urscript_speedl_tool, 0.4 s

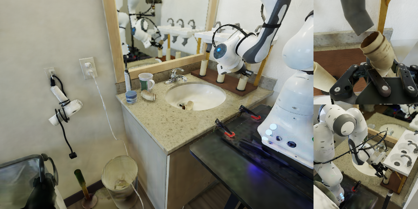R 537 363 874, 73 52 44, 50 4 -86, 49. Camera 489, -1 55 84, 100 1 0

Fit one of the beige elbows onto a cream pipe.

speedl(in_tool([-0.001, 0.000, 0.001, -0.47, 0.00, 0.29]), a=5)
rq_move(229)
